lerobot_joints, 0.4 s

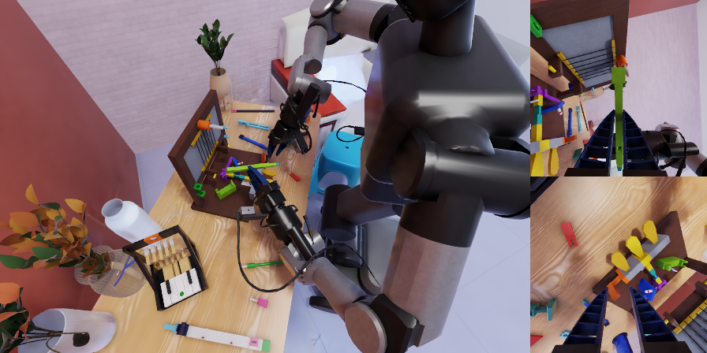R joints -70 -61 87 -130 -41 62 -130, 319 -97 131, 29 22 -93, 60 72 36, 34. L joints -5 47 -50 -96 32 -46 18, 357 76 240, 69 -67 27, -35 3 94, 12. Camera 220 458 796, 13 -55 -83, -97 -22 -1
{"right_j1.pos": -69.6, "right_j2.pos": -60.7, "right_j3.pos": 86.7, "right_j4.pos": -130.4, "right_j5.pos": -41.2, "right_j6.pos": 62.3, "right_j7.pos": -130.0, "right_grip.pos": 34, "left_j1.pos": -5.1, "left_j2.pos": 47.1, "left_j3.pos": -49.8, "left_j4.pos": -95.9, "left_j5.pos": 32.2, "left_j6.pos": -45.9, "left_j7.pos": 17.6, "left_grip.pos": 12}

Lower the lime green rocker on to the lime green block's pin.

{"right_j1.pos": -67.9, "right_j2.pos": -66.4, "right_j3.pos": 81.9, "right_j4.pos": -126.7, "right_j5.pos": -55.6, "right_j6.pos": 50.8, "right_j7.pos": -129.5, "right_grip.pos": 35, "left_j1.pos": -5.1, "left_j2.pos": 47.1, "left_j3.pos": -49.8, "left_j4.pos": -95.9, "left_j5.pos": 32.2, "left_j6.pos": -45.9, "left_j7.pos": 17.6, "left_grip.pos": 0}
